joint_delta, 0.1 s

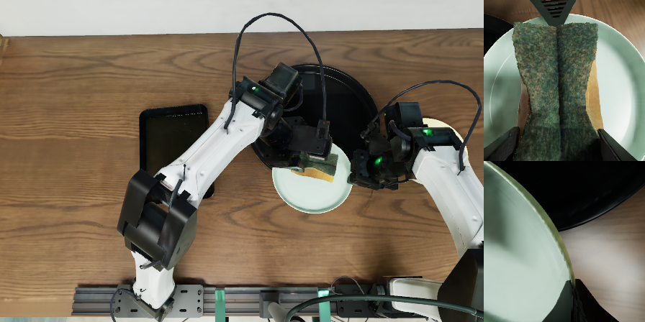R joints 1 86 59 -60 -19 11, 262 -191 107, 3 32 -95, -16 -93 -32, 3. L joints -35 114 99 -64 36 69, 292 -71 162, -20 -56 -81, -95 30 3, 48. Camera 37 44 866, 34 2 -94, 0 -100 -2

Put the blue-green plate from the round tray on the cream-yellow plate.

R499503502499500501497 L501491500497502498457
